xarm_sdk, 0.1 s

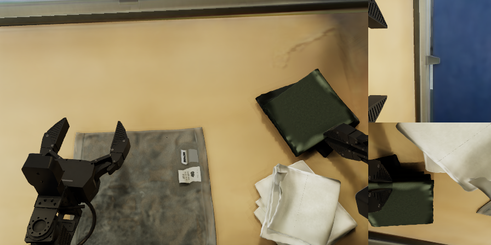R 436 -275 60, 62 33 -71, 63 32 70, 12. L 477 227 129, 95 -16 -27, -16 -99 5, 105. Camera 153 67 790, 42 -3 -91, -6 -100 0
right.set_servo_cartesian([435.8, -275.1, 60.0, 135.4, -0.3, 117.4])
right.set_gripper_position(94)
left.set_servo_cartesian([477.5, 226.9, 129.0, 168.8, -74.0, 1.8])
left.set_gripper_position(825)

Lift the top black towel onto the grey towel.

right.set_servo_cartesian([438.9, -270.4, 95.0, 134.8, 0.0, 119.0])
right.set_gripper_position(0)
left.set_servo_cartesian([476.5, 221.6, 134.2, 150.9, -71.1, 18.5])
left.set_gripper_position(500)
